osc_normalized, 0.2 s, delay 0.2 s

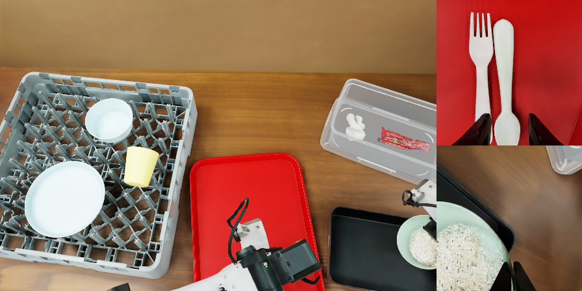R 267 -441 116, 27 -26 -93, 56 -74 37, 5. L 175 -45 84, 27 -11 -96, 30 -93 20, 29. Camera 65 38 891, 45 3 -89, 2 -100 -2

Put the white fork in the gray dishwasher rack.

[0.027, 0.148, 0.027, -0.363, 0.098, 0.007, 1.00, 0.002, -0.002, 0.000, 0.000, 0.005, -0.002, 0.36]
